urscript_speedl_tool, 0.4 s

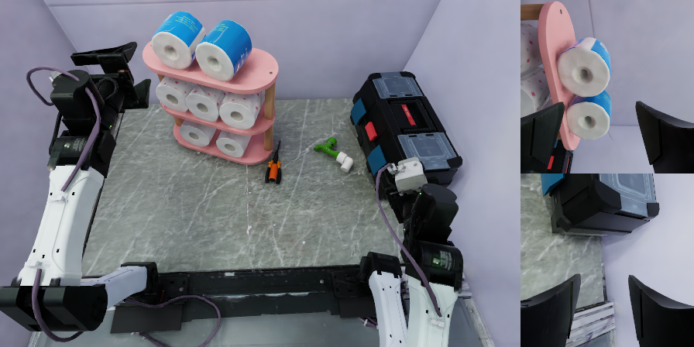R 400 630 324, 39 43 81, 79 -61 -6, 55. L -272 407 538, -3 4 100, 0 -100 4, 86. Camera 860, 0 85 53, 100 -1 0

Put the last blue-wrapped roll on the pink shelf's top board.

halt
